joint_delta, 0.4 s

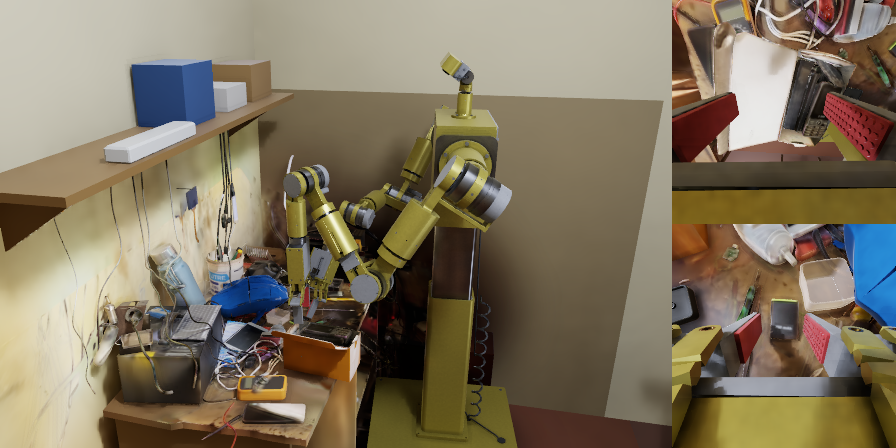R joints -65 110 -164 67 7 -59 -158, 459 142 32, 31 49 -82, 84 -54 -1, 48. L joints -122 -83 108 -115 -25 144 -32, 402 441 185, -4 2 -100, 0 -100 -2, 83. Camera 126 1768 928, 13 -93 -34, -99 -14 0

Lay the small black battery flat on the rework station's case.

R499500498493495506502501
